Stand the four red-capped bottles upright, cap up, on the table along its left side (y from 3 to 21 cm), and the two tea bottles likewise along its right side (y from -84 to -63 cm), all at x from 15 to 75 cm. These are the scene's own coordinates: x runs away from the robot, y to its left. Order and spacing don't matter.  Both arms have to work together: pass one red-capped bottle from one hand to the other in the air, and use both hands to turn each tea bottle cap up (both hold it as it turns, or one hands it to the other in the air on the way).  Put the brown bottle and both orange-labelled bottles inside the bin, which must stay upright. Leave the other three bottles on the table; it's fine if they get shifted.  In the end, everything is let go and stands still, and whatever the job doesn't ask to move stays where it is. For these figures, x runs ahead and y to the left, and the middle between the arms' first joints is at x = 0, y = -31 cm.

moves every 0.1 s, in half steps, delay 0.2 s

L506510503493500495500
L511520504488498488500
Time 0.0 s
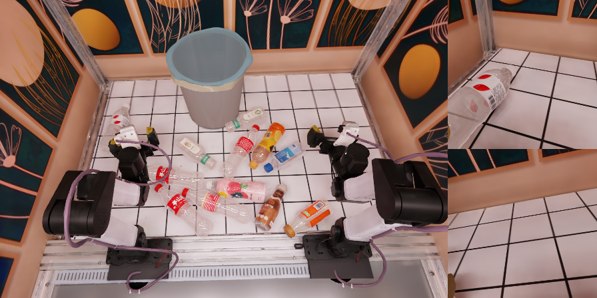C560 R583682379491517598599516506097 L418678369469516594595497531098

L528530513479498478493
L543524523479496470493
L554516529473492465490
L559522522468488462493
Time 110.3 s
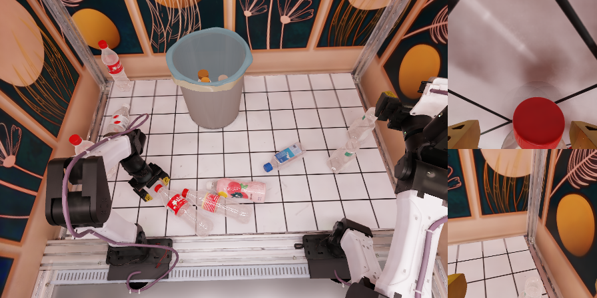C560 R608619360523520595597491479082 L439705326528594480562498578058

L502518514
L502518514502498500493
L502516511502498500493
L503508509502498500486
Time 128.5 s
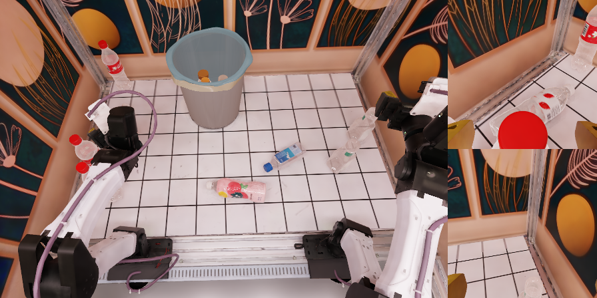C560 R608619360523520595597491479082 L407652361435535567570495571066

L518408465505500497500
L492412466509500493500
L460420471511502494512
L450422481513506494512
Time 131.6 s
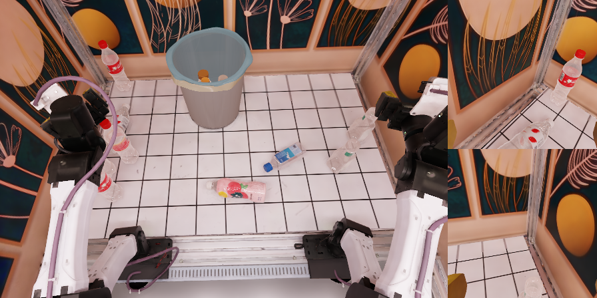C560 R608619360523520595597491479082 L400621353441525577575481563090

done
